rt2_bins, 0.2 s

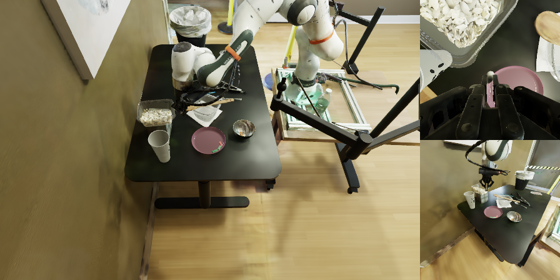R 633 296 205, 7 6 -100, -60 -79 -9, 11. Camera 464 1075 1037, 3 -60 -80, -100 -5 0

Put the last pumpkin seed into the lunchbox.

0 155 123 139 130 124 127 255
